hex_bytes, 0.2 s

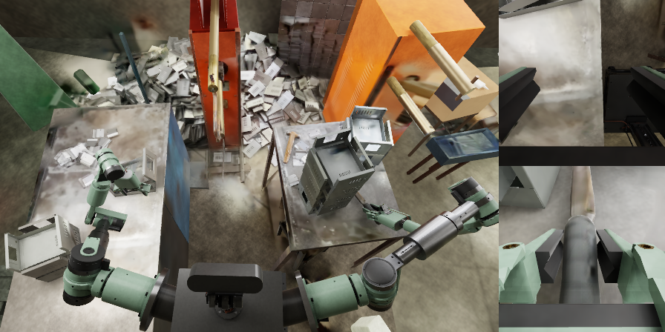R 591 1345 518, -36 70 61, 89 6 46, 31. L -488 1201 528, 0 100 1, 100 0 -3, 75. Camera 1385, 1 87 49, 100 -1 0

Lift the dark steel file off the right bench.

7DA8027BE800800800FFF800800800800800800000
